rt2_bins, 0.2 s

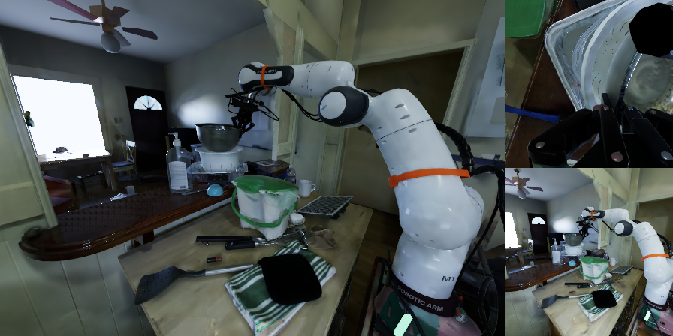R 760 -108 243, 27 8 -96, 87 40 28, 11. Camera 89 545 325, 64 -72 -27, -75 -66 2

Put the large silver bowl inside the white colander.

0 126 128 112 129 137 129 254
